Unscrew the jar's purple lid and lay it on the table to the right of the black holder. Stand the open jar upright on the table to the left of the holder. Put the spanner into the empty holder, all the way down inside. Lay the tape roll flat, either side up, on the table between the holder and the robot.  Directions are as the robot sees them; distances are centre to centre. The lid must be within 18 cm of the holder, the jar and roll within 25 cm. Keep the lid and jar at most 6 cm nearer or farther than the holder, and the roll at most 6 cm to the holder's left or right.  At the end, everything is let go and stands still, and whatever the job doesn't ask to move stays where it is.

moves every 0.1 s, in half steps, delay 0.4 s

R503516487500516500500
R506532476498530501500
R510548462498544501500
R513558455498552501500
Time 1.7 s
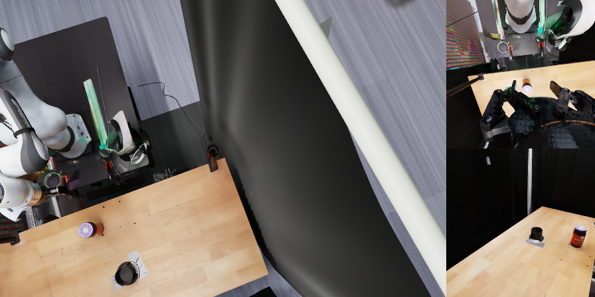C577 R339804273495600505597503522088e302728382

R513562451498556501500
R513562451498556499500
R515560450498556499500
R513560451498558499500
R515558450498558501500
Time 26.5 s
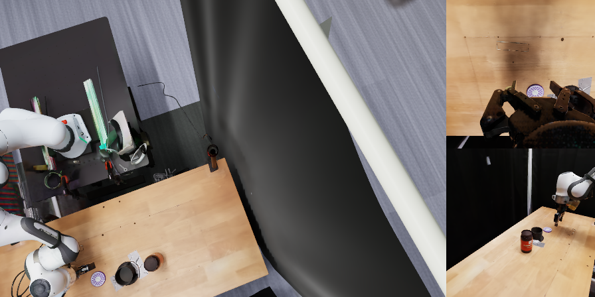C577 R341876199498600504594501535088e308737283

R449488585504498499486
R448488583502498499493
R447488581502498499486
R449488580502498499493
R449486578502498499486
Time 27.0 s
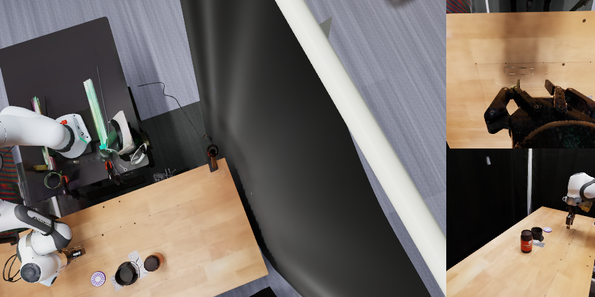C577 R330876215497600508594500533067e307730292

R449486578502498499492
R448486576502498499486
R448488576502498499492
R448488574502498501491
R447488573
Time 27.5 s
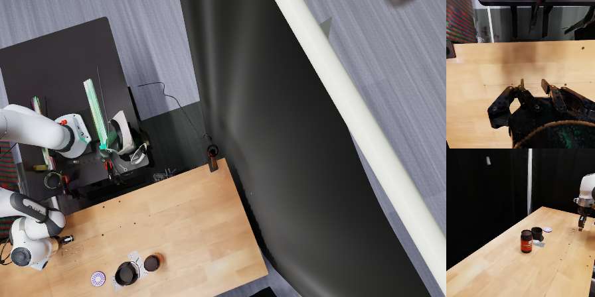C577 R319876231497599511595500532044e307724301

R447488571502498501500
R445488571
R442488570500498500500
R442488570500498500500
R442490570500498500500
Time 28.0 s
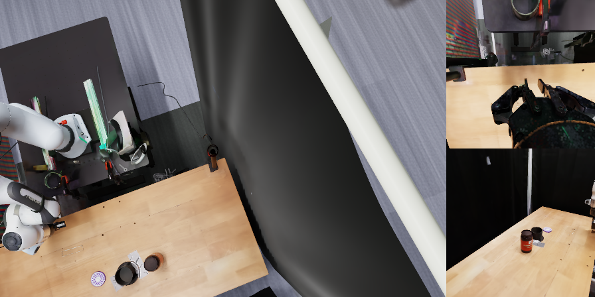C577 R310876245496599514595500531033e309720309

R442490568501498502500
R442490568501498502500
R441490566501498502500
R441490566500498500500
R441490566500498500500
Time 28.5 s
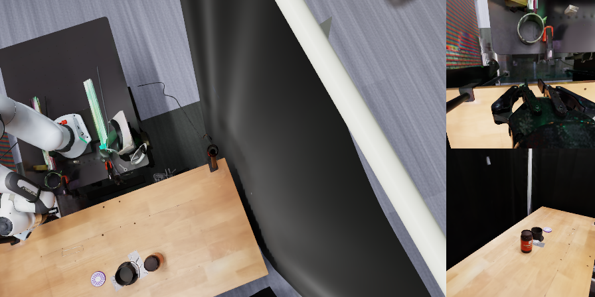C577 R298876262495598517596499530033e312717318

R441494566502498499500
R443496563
R456498543
R462504535499494502500
R469510529499494502500
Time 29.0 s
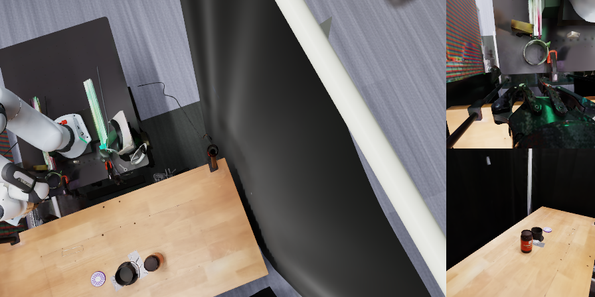C577 R289876276495598519596499528033e314716324

R471512529
R473514524
R482516524
R490520524
R498522523
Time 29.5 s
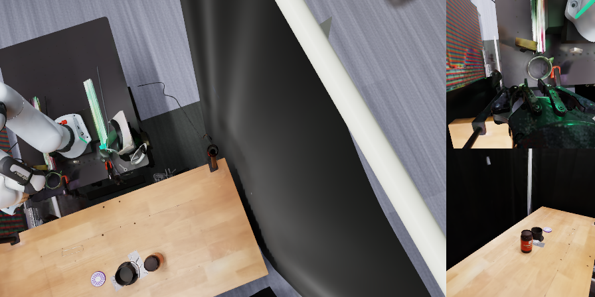C577 R281877286494598520596500528033e313715327

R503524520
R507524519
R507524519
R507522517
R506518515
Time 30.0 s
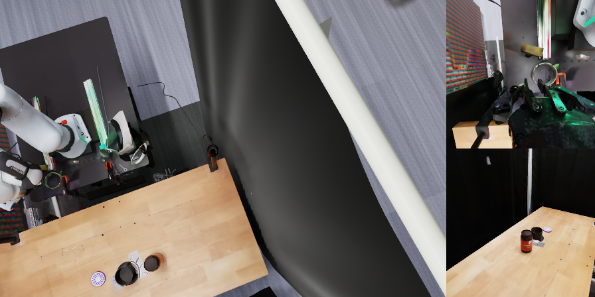C577 R277878290494598519596500529033e309715328

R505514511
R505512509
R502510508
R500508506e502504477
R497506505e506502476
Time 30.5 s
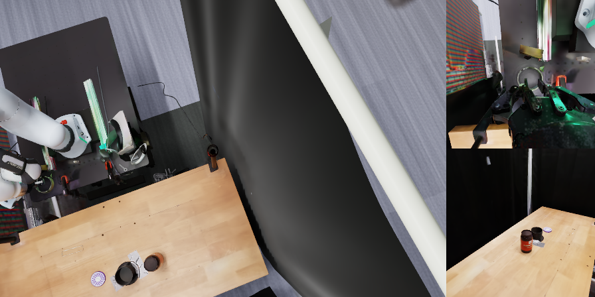C577 R278880292495598519596499529033e304716328

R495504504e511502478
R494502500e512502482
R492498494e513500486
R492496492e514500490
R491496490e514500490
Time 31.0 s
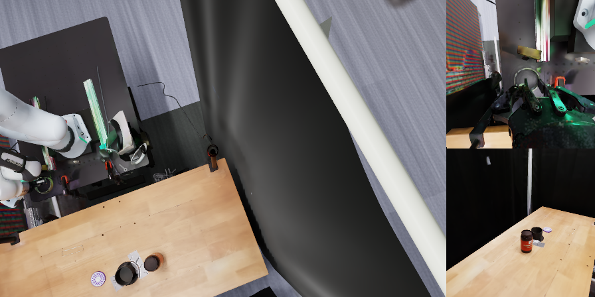C577 R279882293495598520596499529033e302716327

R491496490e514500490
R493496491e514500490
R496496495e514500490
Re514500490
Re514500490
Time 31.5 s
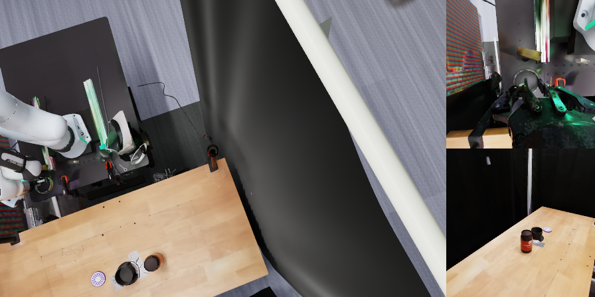C577 R278882293495598521596499529033e302716326

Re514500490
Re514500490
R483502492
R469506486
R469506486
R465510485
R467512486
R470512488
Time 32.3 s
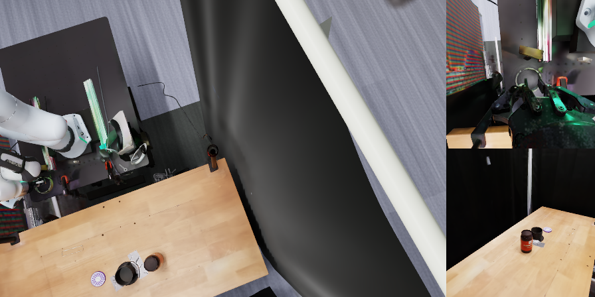C577 R277882291494598520596500529033e302717326

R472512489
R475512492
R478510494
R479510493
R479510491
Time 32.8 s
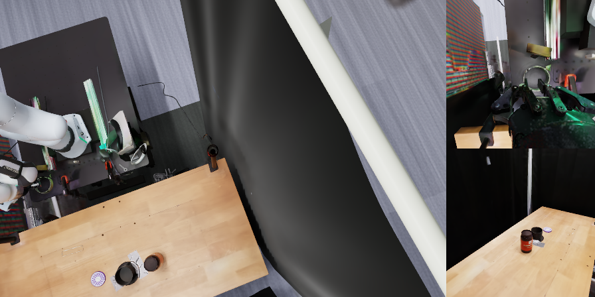C577 R271882288494598519596501528033e301717322

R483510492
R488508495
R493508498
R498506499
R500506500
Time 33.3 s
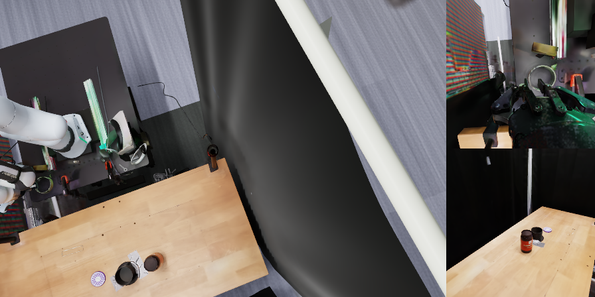C577 R268883287494598520596501528033e301718318

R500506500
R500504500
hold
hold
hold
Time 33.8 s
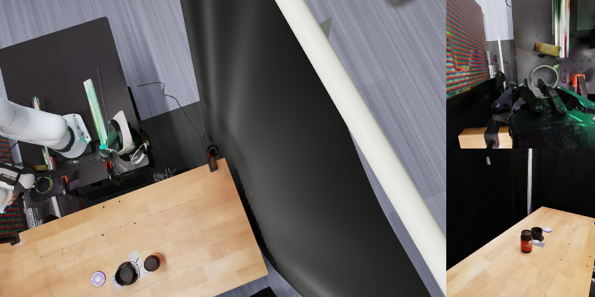C577 R267883287494598520596500528033e301719316

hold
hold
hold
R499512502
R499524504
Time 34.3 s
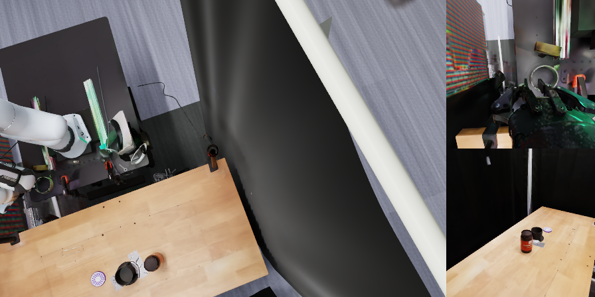C577 R267884287494598520596500529033e301719314

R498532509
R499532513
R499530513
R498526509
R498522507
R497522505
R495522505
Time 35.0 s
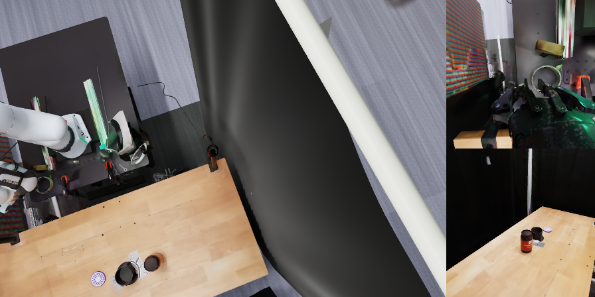C577 R267888287494598519596500529033e301721309

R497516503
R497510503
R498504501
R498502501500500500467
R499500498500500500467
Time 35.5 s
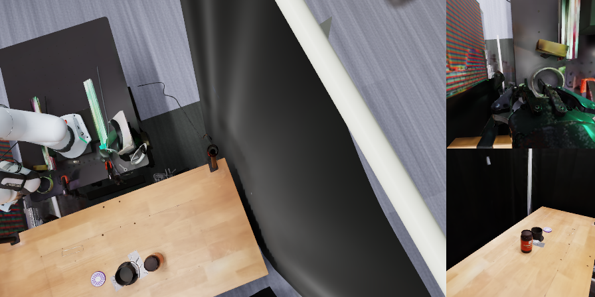C577 R267892288494598520596500529033e300724304

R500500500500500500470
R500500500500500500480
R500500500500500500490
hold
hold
